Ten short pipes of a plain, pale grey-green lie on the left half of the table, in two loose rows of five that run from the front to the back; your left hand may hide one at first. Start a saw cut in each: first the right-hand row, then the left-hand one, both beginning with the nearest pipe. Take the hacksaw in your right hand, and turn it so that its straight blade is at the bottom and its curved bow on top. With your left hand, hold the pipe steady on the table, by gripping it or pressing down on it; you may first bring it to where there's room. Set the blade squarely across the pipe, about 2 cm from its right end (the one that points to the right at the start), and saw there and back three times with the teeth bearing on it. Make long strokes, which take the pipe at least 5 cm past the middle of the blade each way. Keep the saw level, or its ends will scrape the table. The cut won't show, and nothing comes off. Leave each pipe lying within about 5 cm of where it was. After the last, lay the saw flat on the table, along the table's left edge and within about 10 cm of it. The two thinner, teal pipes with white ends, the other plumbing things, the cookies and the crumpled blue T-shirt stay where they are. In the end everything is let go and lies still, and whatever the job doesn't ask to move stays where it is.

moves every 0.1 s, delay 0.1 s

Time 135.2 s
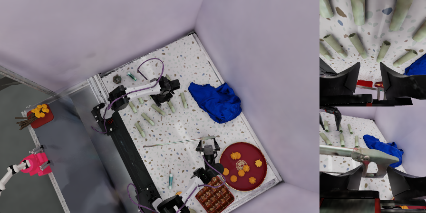C581 R564821257493515599595470511069 L502845310493599490581511558058

L526505517509512492500
L525506517508510493500
L523506516508509493500
L520508514507506494500
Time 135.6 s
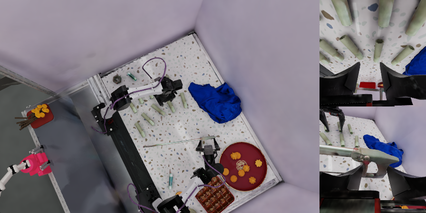C581 R564821257493515599595470511069 L506847312496600494586507551058

L517508514506504495500
L516510513506503496500
L512512512505503498500
L510513511505503498500
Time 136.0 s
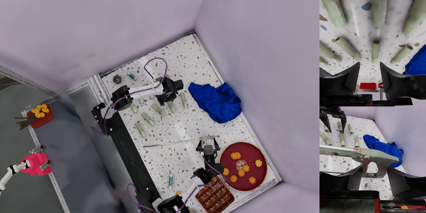C581 R564821257493515599595470511069 L507849312497600495587505550058

L509511511505503498500
L509509511505503498500
L508508511505503498500
L507508510504503498500
